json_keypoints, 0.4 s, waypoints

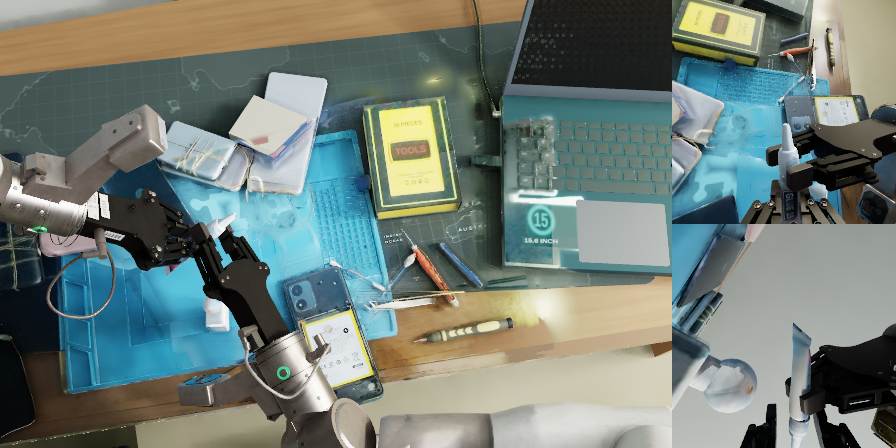R 432 29 141, 96 26 13, -26 54 80, 33. L 432 53 133, -20 -69 -70, -97 2 25, 15. Camera 136 -36 969, 31 -8 -95, -25 -97 0
{"right": {"points": [317.7, -2.6, 125.2, 439.4, 14.4, 119.7, 425.5, 43.3, 162.4]}, "left": {"points": [455.3, 135.7, 216.5, 414.7, 53.6, 137.0, 448.7, 52.8, 128.2]}}

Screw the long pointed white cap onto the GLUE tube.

{"right": {"points": [317.8, -3.4, 126.6, 439.5, 13.7, 120.7, 425.4, 42.9, 164.1]}, "left": {"points": [455.4, 138.6, 213.3, 422.5, 57.1, 131.0, 441.9, 56.7, 126.0]}}
